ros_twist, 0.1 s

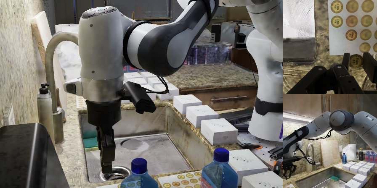R 699 182 82, 0 0 -100, 18 98 0, 18. Camera 875 772 459, -39 -87 -32, -91 41 0

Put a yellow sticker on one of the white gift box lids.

twist: {linear: {x: -0.073, y: 0.014, z: 0.008}, angular: {x: 0.00, y: 0.00, z: 0.00}}
gripper: {position: 0.009}
